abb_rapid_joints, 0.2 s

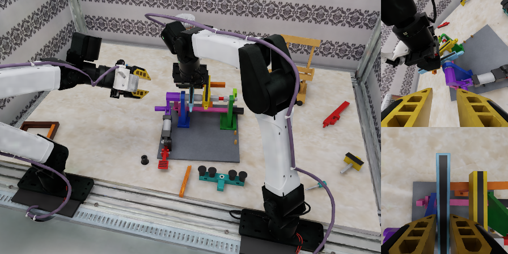R joints 47 112 95 -50 18 33, 350 0 141, 48 6 -87, 17 -99 2, 14. L joints -15 58 34 -8 43 74, 252 110 198, 41 -82 -40, -70 0 -71, 29. Camera -433 -181 755, 69 17 -70, 23 -97 -1
T_ROB_R: MoveAbsJ [47.0,111.7,95.3,-50.2,18.1,32.7], vmax, fine, tool0;
T_ROB_R: g_MoveTo 13.8;
T_ROB_L: MoveAbsJ [-14.5,58.1,34.3,-7.8,42.5,74.0], vmax, fine, tool0;
T_ROB_L: g_MoveTo 29.0;

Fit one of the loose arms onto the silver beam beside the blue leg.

T_ROB_R: MoveAbsJ [44.7,116.6,103.8,-59.8,12.3,33.0], vmax, fine, tool0;
T_ROB_R: g_MoveTo 0.0;
T_ROB_L: g_MoveTo 28.9;
